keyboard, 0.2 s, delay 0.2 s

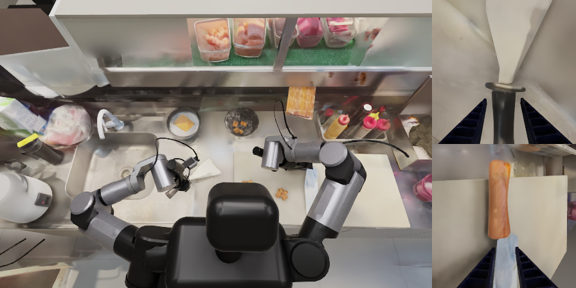R 402 1019 382, 72 69 10, 70 -71 -13, 29. L -165 1048 330, 18 96 21, 67 3 -74, 48. Camera 1084, -2 89 45, 100 2 0

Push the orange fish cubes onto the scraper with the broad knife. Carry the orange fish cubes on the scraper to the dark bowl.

R> d1 f2 x1 L> f2 x1
